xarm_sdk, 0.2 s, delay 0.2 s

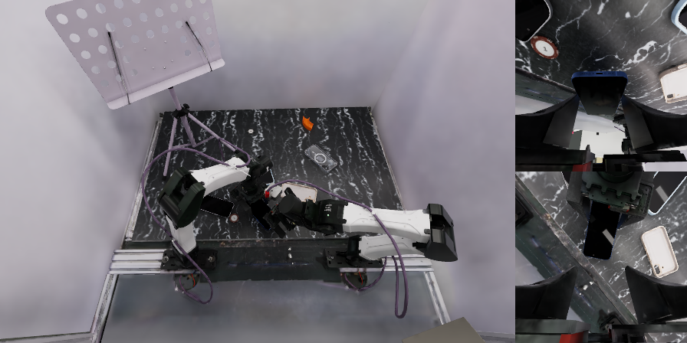R 117 -31 144, 44 54 -72, 79 -62 1, 85. L 188 46 68, -8 -2 -100, 63 -77 -3, 72. Camera -180 25 960, 51 2 -86, 0 -100 -2
right.set_servo_cartesian([117.2, -31.2, 144.3, 179.4, -44.1, 52.2])
right.set_gripper_position(845)
left.set_servo_cartesian([188.1, 45.9, 68.4, -178.3, 4.2, 39.4])
left.set_gripper_position(714)

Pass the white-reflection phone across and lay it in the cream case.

right.set_servo_cartesian([120.0, -29.5, 148.6, 179.4, -45.1, 51.3])
right.set_gripper_position(850)
left.set_servo_cartesian([173.2, 31.2, 99.1, -179.4, 4.0, 47.8])
left.set_gripper_position(546)
